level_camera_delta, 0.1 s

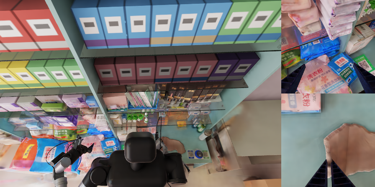R 157 1518 383, 13 92 37, 99 -14 -1, 9. L -467 1193 321, 28 59 76, 94 0 -34, 103. Camera 1581, -2 83 56, 100 2 0

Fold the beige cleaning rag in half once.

R505487500500500502491
